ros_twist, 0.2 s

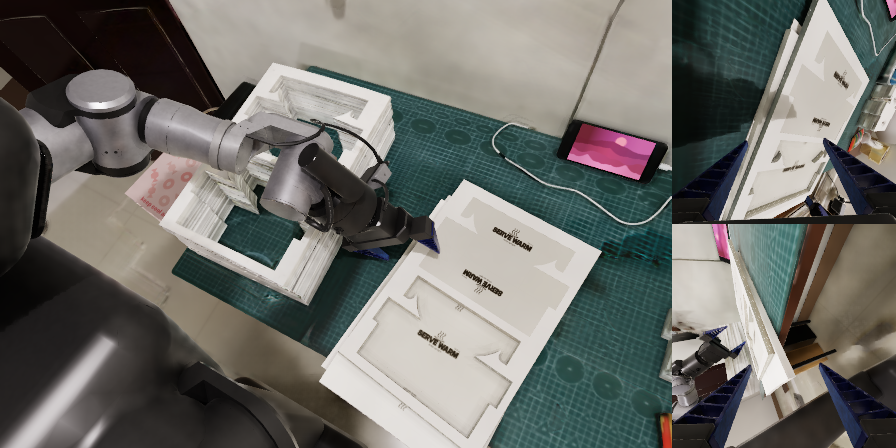R 71 -454 23, 78 43 -46, -40 -22 -89, 91. L 361 -207 69, 18 -50 -85, 28 -80 53, 103. Camera 105 -329 798, 31 33 -89, 47 -87 -16

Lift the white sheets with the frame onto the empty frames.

right_twist: {linear: {x: 0.039, y: 0.031, z: -0.001}, angular: {x: 0.06, y: -0.09, z: 0.07}}
right_gripper: {position: 0.092}
left_twist: {linear: {x: 0.000, y: 0.000, z: 0.000}, angular: {x: 0.00, y: 0.00, z: 0.00}}
left_gripper: {position: 0.103}
